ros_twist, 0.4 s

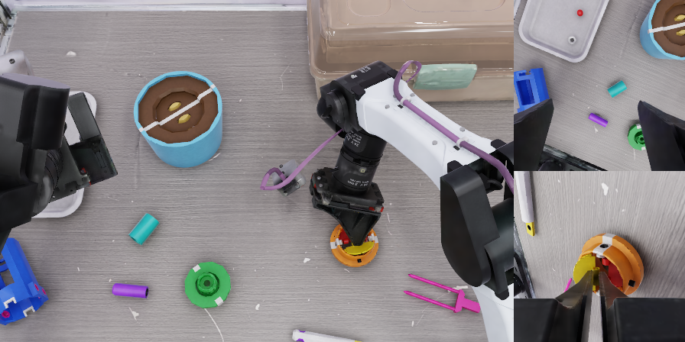R 270 -105 46, -56 24 -79, 83 8 -56, 8. L 281 284 257, 63 28 -73, 40 -92 -1, 90. Camera 0 8 856, 42 4 -90, 2 -100 -4

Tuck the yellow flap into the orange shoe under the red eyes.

right_twist: {linear: {x: -0.001, y: 0.001, z: 0.002}, angular: {x: 0.00, y: 0.00, z: 0.00}}
right_gripper: {position: 0.001}
left_twist: {linear: {x: 0.000, y: 0.000, z: 0.000}, angular: {x: 0.00, y: 0.00, z: 0.00}}
left_gripper: {position: 0.090}
